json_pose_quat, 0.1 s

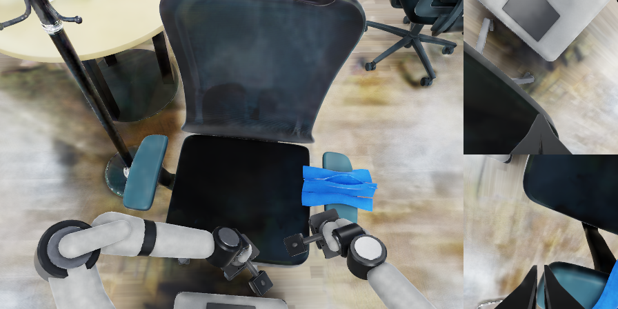R 280 -217 274, 13 -2 -99, 92 37 11, 5. L 205 6 196, -18 10 -98, -68 71 19, 0. Camera 44 7 1123, 48 2 -88, 7 -100 1
{"right": {"position": [0.280, -0.217, 0.274], "rotation": [0.060, 0.561, 0.825, 0.027], "gripper": 0.005}, "left": {"position": [0.205, 0.006, 0.196], "rotation": [0.064, 0.373, -0.922, -0.080], "gripper": 0.000}}

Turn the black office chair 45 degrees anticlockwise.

{"right": {"position": [0.280, -0.220, 0.238], "rotation": [0.058, 0.543, 0.837, 0.033], "gripper": 0.004}, "left": {"position": [0.207, 0.006, 0.194], "rotation": [0.062, 0.371, -0.923, -0.076]}}
